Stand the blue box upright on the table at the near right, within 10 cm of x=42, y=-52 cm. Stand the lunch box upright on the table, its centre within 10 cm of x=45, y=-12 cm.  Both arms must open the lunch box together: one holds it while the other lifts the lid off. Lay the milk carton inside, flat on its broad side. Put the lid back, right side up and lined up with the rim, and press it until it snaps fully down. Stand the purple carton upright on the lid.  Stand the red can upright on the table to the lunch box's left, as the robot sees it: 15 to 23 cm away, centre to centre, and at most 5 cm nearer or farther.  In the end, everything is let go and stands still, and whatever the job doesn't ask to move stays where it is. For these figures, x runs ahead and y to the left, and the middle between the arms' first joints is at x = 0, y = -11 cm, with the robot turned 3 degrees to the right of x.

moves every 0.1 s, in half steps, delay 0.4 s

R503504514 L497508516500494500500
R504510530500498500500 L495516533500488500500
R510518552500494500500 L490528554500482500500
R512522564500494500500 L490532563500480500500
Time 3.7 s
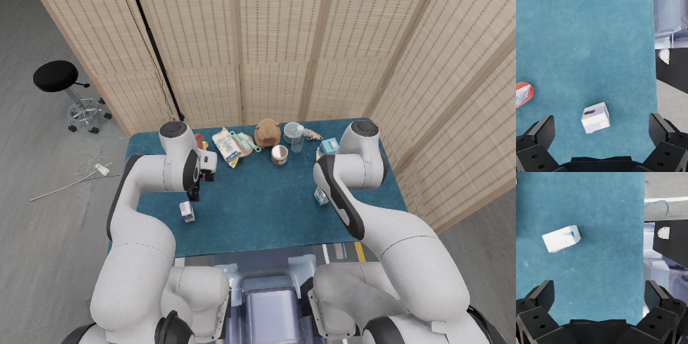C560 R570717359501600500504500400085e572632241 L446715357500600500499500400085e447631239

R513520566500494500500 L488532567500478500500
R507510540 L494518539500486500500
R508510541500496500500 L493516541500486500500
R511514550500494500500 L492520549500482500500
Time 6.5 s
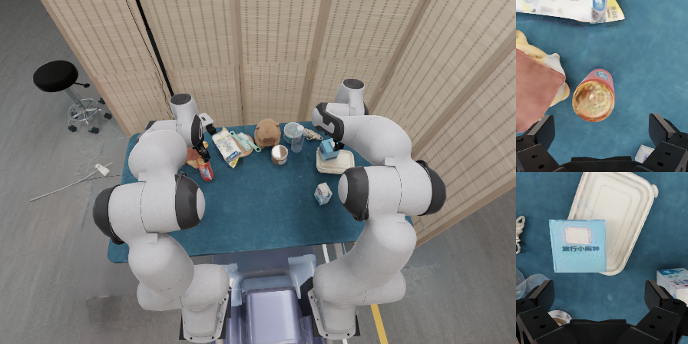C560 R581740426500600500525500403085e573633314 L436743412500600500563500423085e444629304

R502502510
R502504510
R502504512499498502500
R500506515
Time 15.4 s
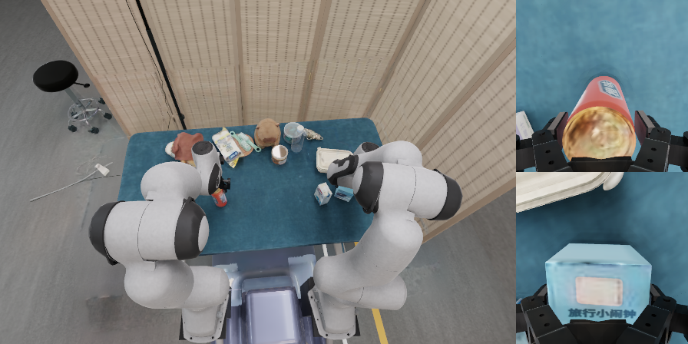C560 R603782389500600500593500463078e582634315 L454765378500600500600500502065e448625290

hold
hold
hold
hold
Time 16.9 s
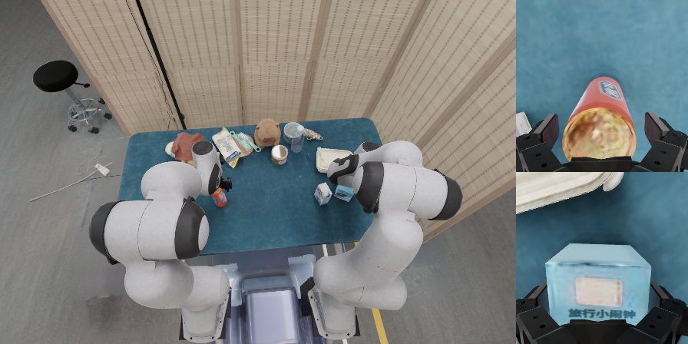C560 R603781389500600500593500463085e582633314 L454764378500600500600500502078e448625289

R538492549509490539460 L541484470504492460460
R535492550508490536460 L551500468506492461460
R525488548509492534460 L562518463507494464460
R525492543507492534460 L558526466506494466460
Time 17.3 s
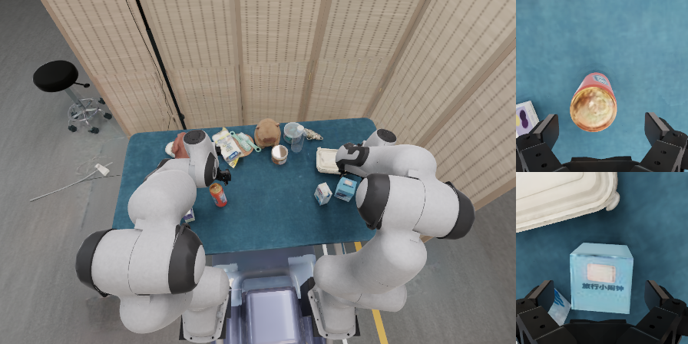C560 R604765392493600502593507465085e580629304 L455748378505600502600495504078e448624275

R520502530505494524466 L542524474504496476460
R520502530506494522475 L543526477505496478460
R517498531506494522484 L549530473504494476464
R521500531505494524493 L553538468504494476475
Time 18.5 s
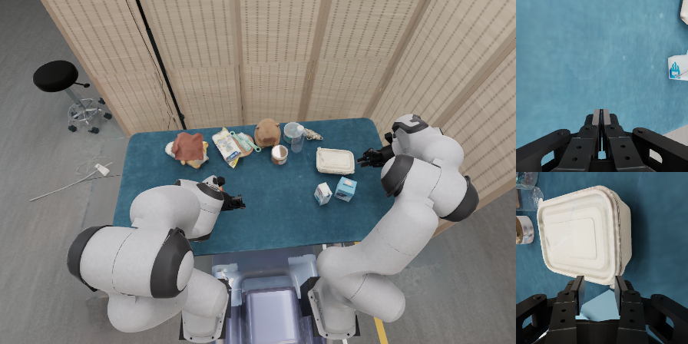C560 R621765415433574510572568485030e607651326 L485761358563576515575435513001e444624277

R513508516502496512500 L522516490504496480499
R512510512500498509500 L517512492505496485499
R508504508 L512504498504496491499
R504502506499498502500 L510504498502498490499
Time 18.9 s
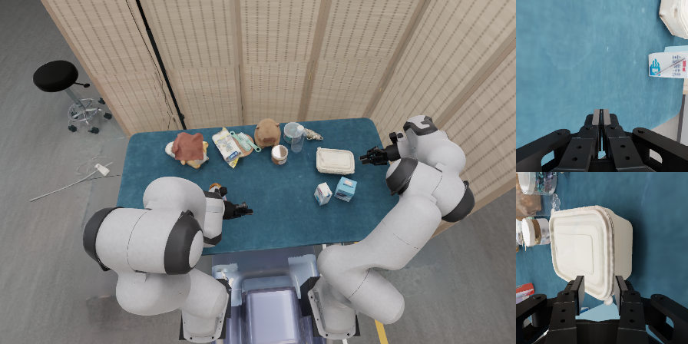C560 R625767421422562510561578491030e616664330 L492767354574564520563423514001e447625286

R501502503498498504500 L512502498503498488499
R505508504 L512508498504496486499
R507508503498500504500 L509508500503496488499
R503500503 L509502500504498491499
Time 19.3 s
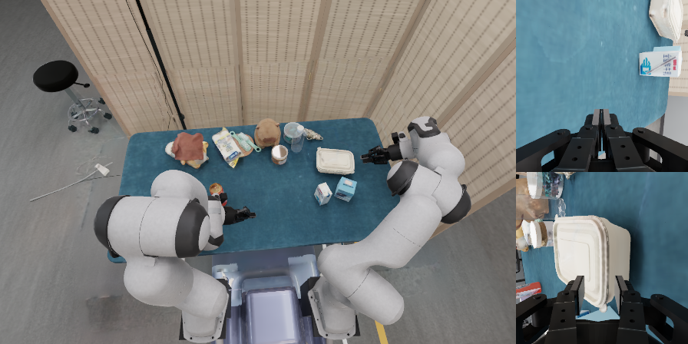C560 R627769423419558510557582493030e620670332 L495770352579558522556418514001e449626292

L504500502503498493499
L505498504503498493499
L506500501502498494499
L503500503
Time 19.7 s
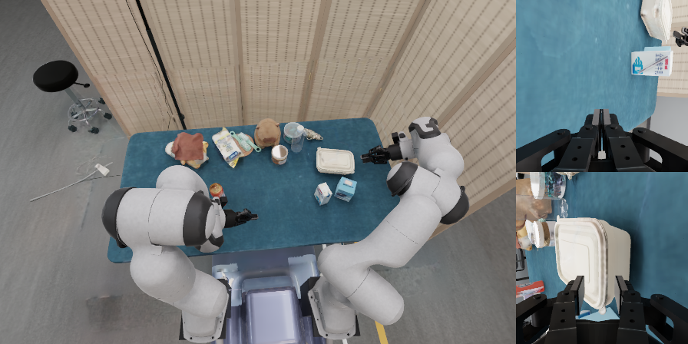C560 R627769424417555510555584494030e621673333 L497771350583551524549414514001e451627298

L502496505
L503496503
L503496503
L503496503
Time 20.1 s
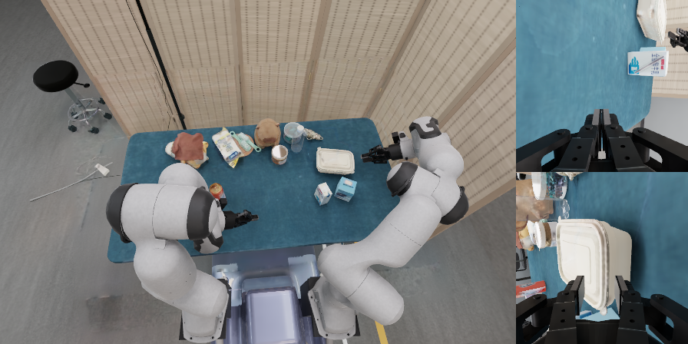C560 R627769424417555510554584493030e622674333 L497772350584548525546412514001e452628301

L501498503
hold
hold
R491510500
R482518501
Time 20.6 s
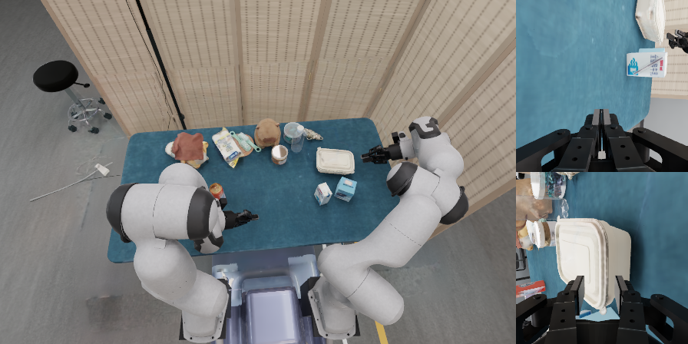C560 R627769424417555509555584493030e621674333 L498772350584547526545412514001e452628301

R475522502
R476516505
R485510504
R488508503
R488508503
R486508503
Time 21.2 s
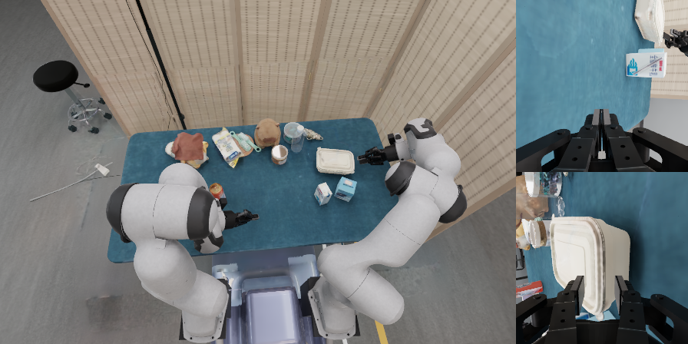C560 R624773424417555509555583493030e621674334 L498772351584547526545412514001e452628301

R490504502
R492502503
R490504502
R490506502
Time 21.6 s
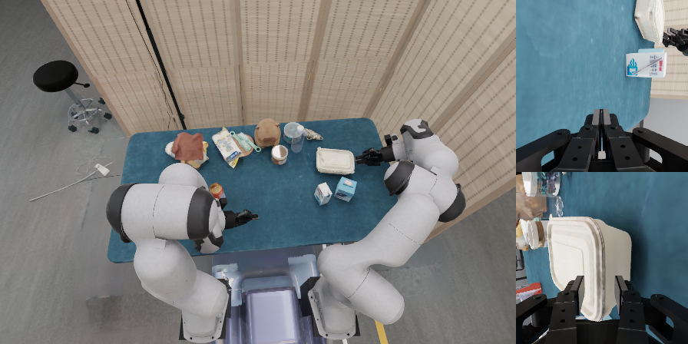C560 R621775425417555509555583493030e620674334 L498772351584547526545412514001e452628301

R495504502502500501470
R498498504502500501470
R501496503502500501473
R499498502502500501482
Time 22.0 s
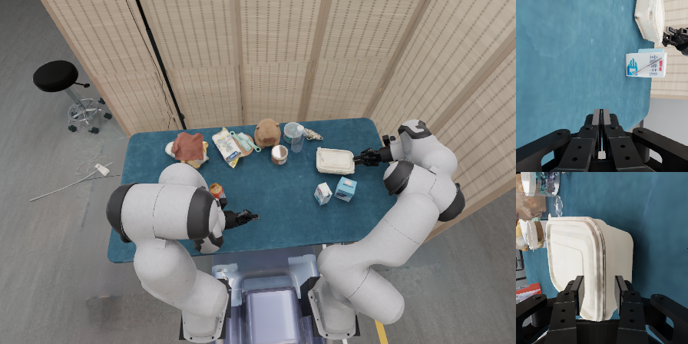C560 R619776425417555509555583493030e619673335 L498772351584547526545412514001e452628301

R499500502502500501489
R499500502499500502489
R499500502499500502489
hold
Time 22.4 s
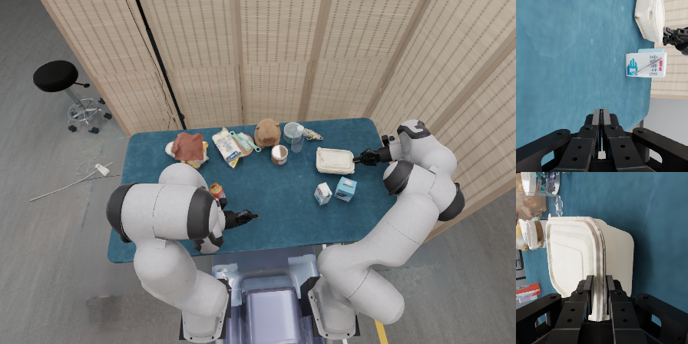C560 R619776425417555509555583494011e619673335 L498772351584547526545412514001e452628301

hold
hold
hold
hold
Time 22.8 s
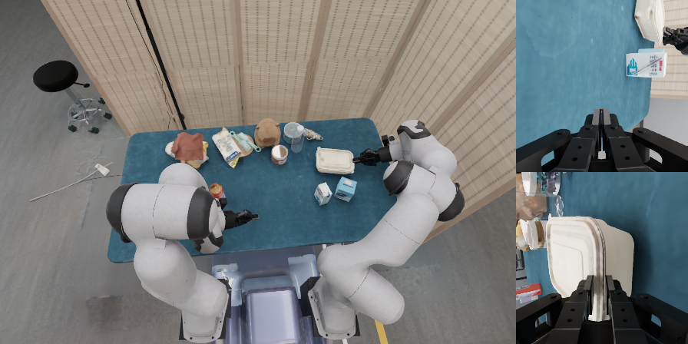C560 R619776425417555509555584493011e619674335 L498772351584547526545412514001e452628301

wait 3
R500484500
R500468500
R487442501501502498490
R473428501500504500490
R443428497500508500490
R427436492500510500490
R422460479500510500490
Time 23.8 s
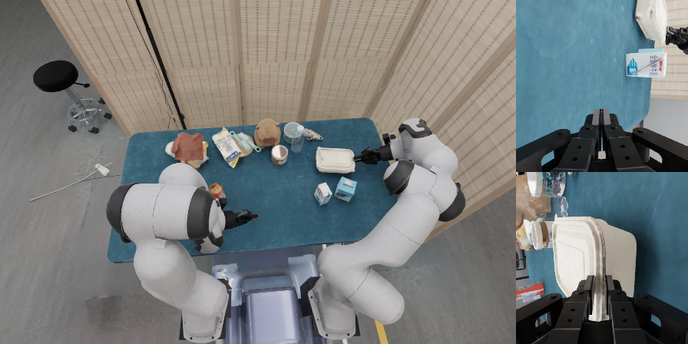C560 R619773425417555509554584494011e619673334 L498772351584547526545412514001e452628301

R431474474502508501490
R444486474502508501490
R444490469502506501490
R439492465501506498490
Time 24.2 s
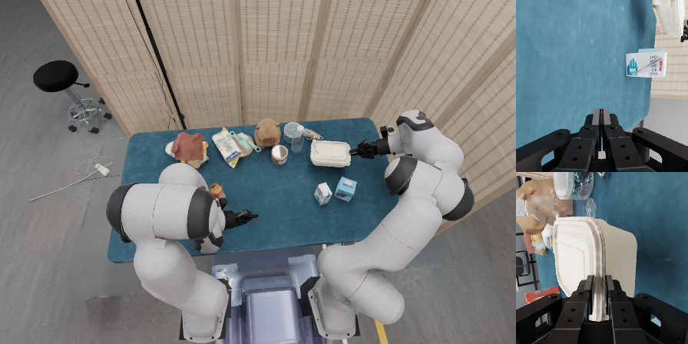C560 R607758425417554512554584491011e612658329 L498772351584547526545412514001e452628301

R442496464
R442498464500506500490
R442496464502506501490
R444500463503506499490
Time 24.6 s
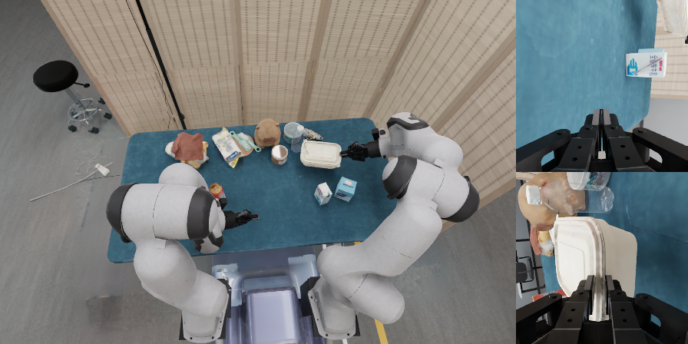C560 R595754419417554516553584489011e606648323 L498772351584547526545412514001e452628301

R442500462
R442498464500506500490
R443498465500506500490
R444498463503506499490
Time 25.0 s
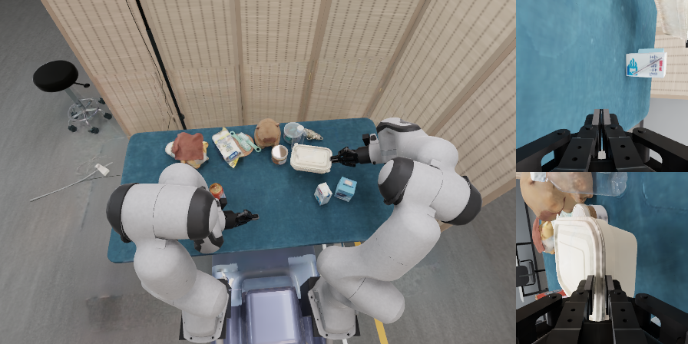C560 R582754412417554518552584488011e599640318 L498772351584547526545412514001e452628301

R442498464
R444498463500506500490
R444500463500506500490
R444498463502506501490
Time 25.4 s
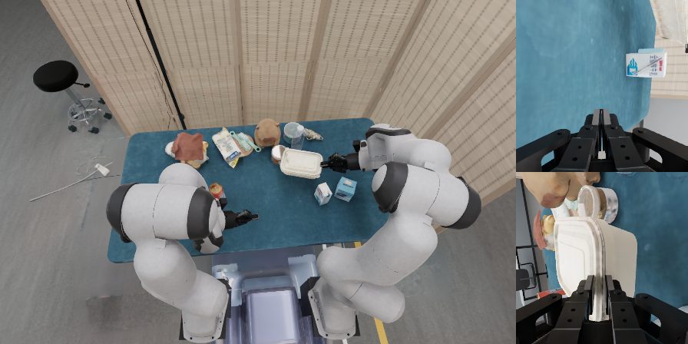C560 R570753404418553520552585487011e592635312 L498772351584547526545412514001e452628301

R444500463
R444498463501506498490
R443498465501506498490
R444498463501506498490
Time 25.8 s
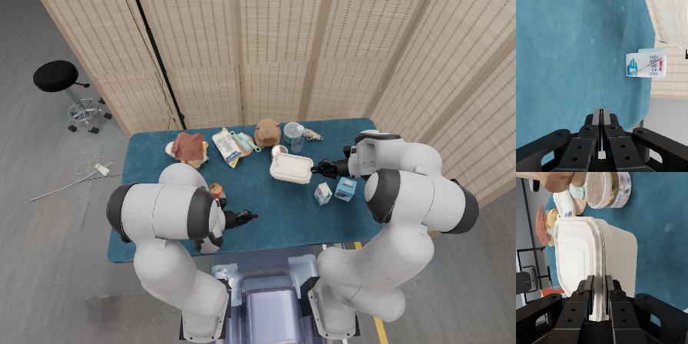C560 R559753397418553522551585485010e585631307 L498772351584547526545412514001e452628301

R445502461500506500490
R447504462503506499490
R448506460503506499490
R451516457501508498490
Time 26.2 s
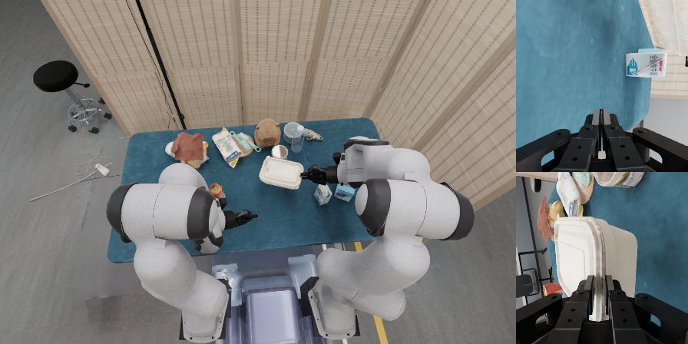C560 R546752390419553524550585484010e578628301 L498772351584547526545412514001e452628301

R456524455500508500490
R461528455500508500490
R473538458502508501490
R481546459503508499490
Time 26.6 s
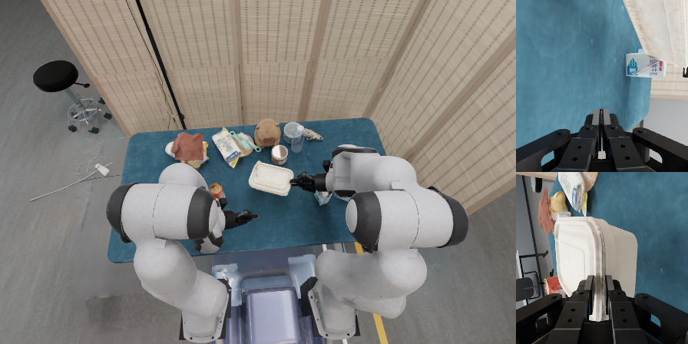C560 R535753382419552527550585483010e572626295 L498772351584547526545412514001e452628301

R488550462500506500490
R492546477
R497538492501504498490
R500536496
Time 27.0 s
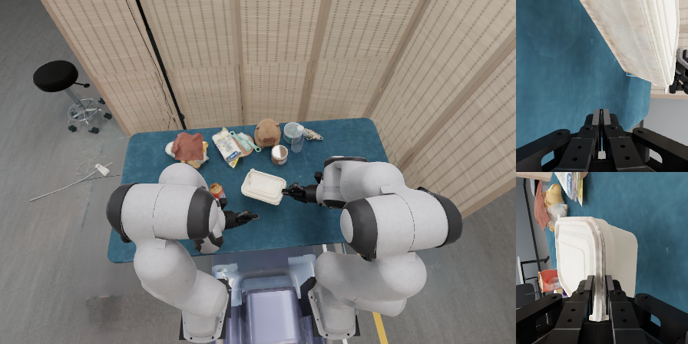C560 R528758374420552530548585481010e569625293 L498772351584547526545412514001e452628301

R501528494
R503522497
R504520500
R503520499
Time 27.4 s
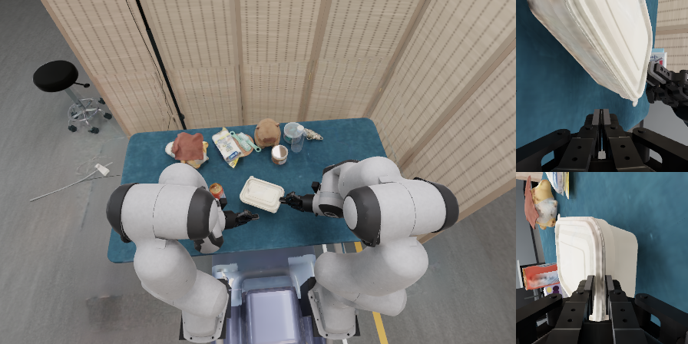C560 R525768368421552532548586480010e572628302 L498772351584547526545412514001e452628301

R503518499
R504512500
R503512499
R503516499
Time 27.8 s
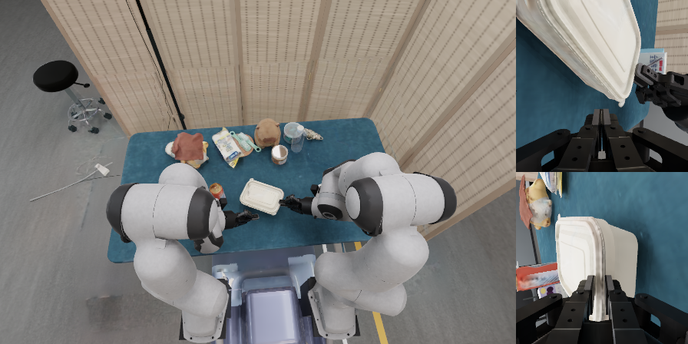C560 R525772368421552533547586480010e575630307 L498772351584547526545412514001e452628301

R503514499
R505510498
R503504497
R503504497
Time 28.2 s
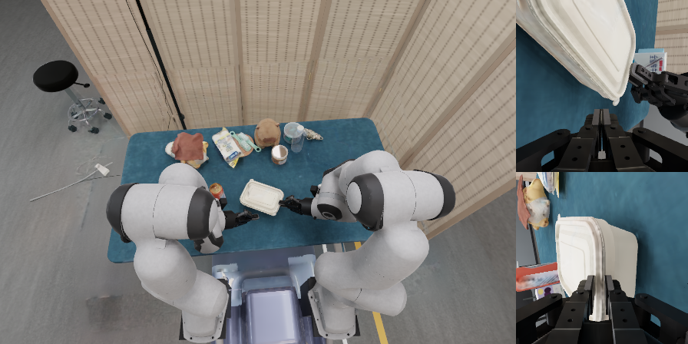C560 R525774368421551533547586480010e576631310 L498772351584547526545412514001e452628301

R503504497
R503504497
R503504497
R503502497
hold
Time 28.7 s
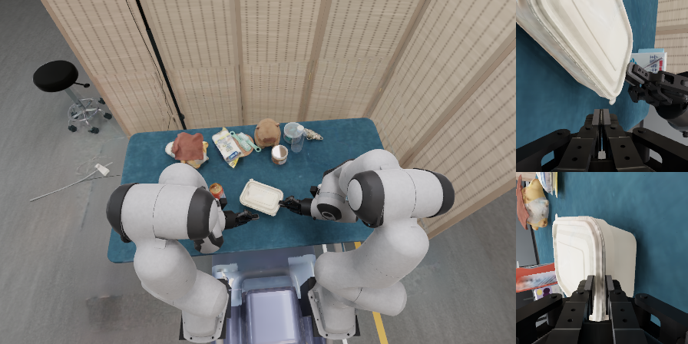C560 R525775368421551533547586480010e577632312 L498772351584547526545412514001e452628301

hold
hold
hold
L508508501
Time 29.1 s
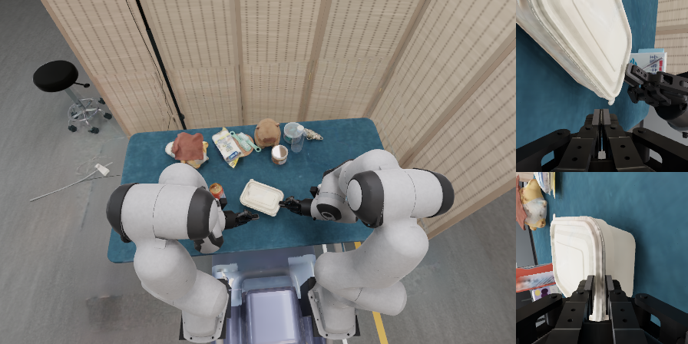C560 R525776368421552533548585479010e577632311 L498772351584547526545412514001e452628301

L519518502
L534534502
L542542503500498500499
L538534508
L529524508
L519508512
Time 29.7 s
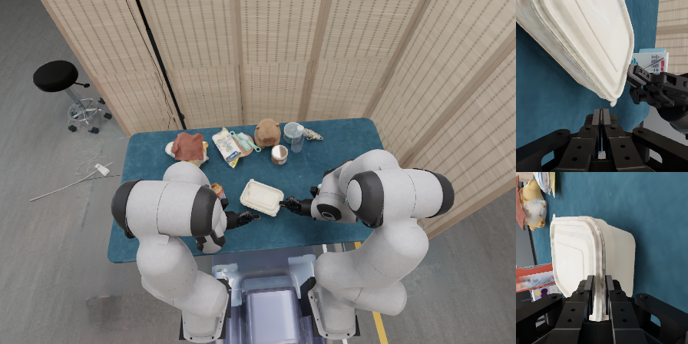C560 R525776368421552533548585479010e577632311 L500774351584547526545412514001e454630304

L512502512
R498500499 L512498512
R495500496 L512500512
R494500493 L512502512
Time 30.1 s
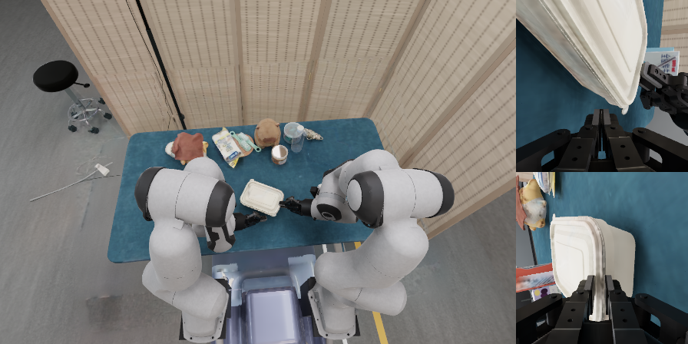C560 R525776368421552533548585479010e577632311 L507780352584547527545412514001e460634312

R491500492 L513500515
R488500488 L516498518
R483500484 L517496521
R481500483 L516496518
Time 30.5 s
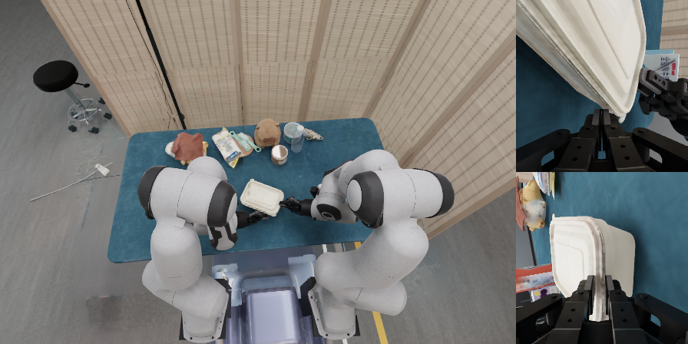C560 R526776368422552534548585479010e577632311 L509780354584547527545412514001e461635313

R480500480 L514496517
R480494480493494506490 L513496515
R480488480488494508490 L513496515
R480484480484494511490 L513496515
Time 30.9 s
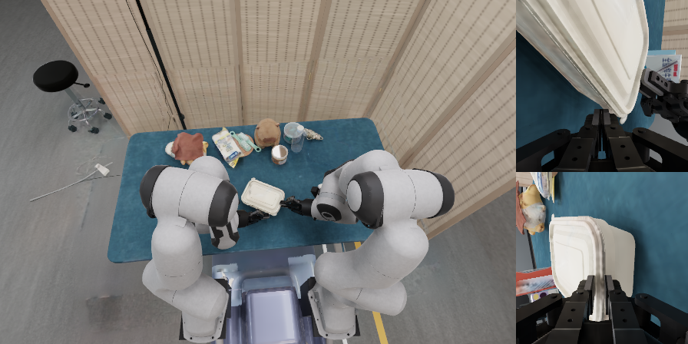C560 R527776368423553535548585479010e577631311 L510781355584548527546412514001e462635313

R479482482484494511490 L513498515
R480486480484494511490 L511498514
R479482482484494511490 L511498516
R483488484489494506490 L511498516
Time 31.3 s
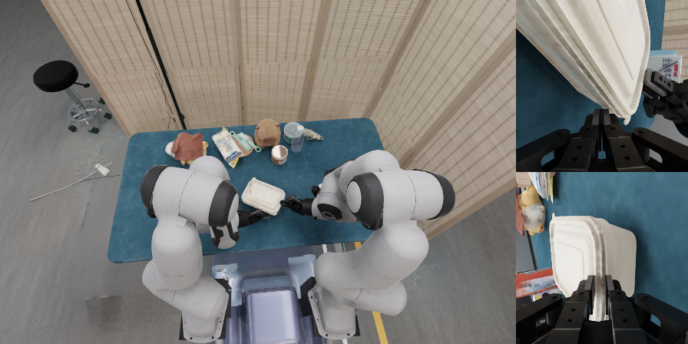C560 R527775368422553533547585475010e576631310 L510781355584548527546412514001e462635313

R487496485494494504490 L510496513
R489502486502496501490 L502496505
R490502487510496498490 L496494498
R491502490507496499490 L496494500
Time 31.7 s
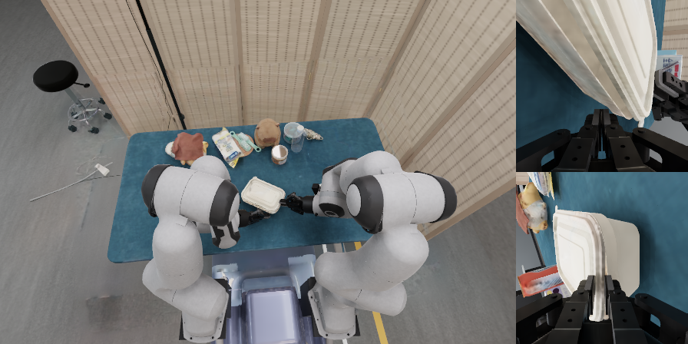C560 R526772368419552528543584468010e576630308 L510781356584548526545412514001e463636314

R494502493505498498490 L494492498
R498502499508498497490 L493492497
R498502499508498497490 L492494494
R500502500508500497490 L491494490
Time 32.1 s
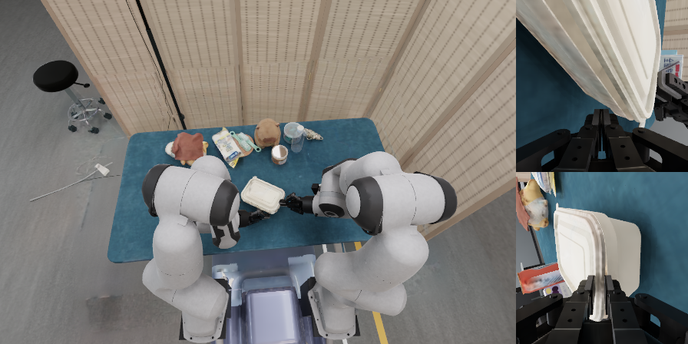C560 R525771368419552529544585471010e575630307 L510782355584548526546412514001e463636314

R500500504510500498490 L492496488
R500500504510500498490 L490496487
L494496493
L496496498
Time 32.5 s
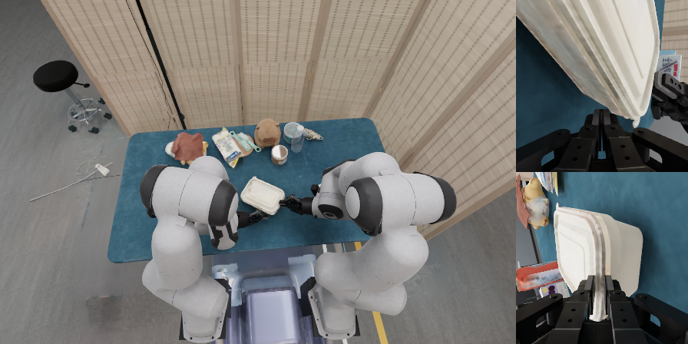C560 R525772367420552531546585476010e575630307 L509781354584547527545412514001e462635313

hold
hold
R499498502500500500516
R499498502500500500516
